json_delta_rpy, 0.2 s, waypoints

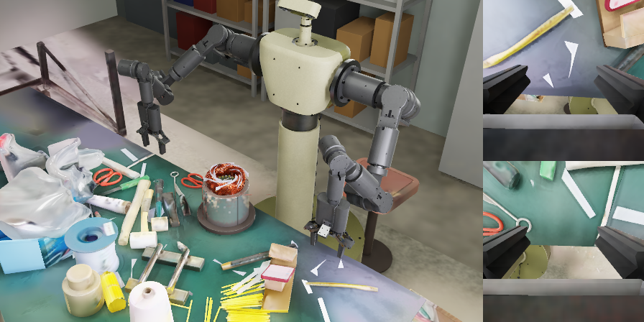R 392 -405 89, -3 2 -100, 5 -100 -2, 78. L 401 420 87, -3 -3 -100, 13 -99 2, 78. Camera 1495 1055 1265, -61 -55 -56, -67 74 0

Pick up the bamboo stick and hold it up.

{"right": {"position": {"x": -1.4, "y": 1.0, "z": -2.0}, "rotation": {"roll": 0.0, "pitch": 0.1, "yaw": 0.0}}, "left": {"position": {"x": 8.5, "y": 10.9, "z": 1.6}, "rotation": {"roll": 0.3, "pitch": -1.0, "yaw": 12.0}}}
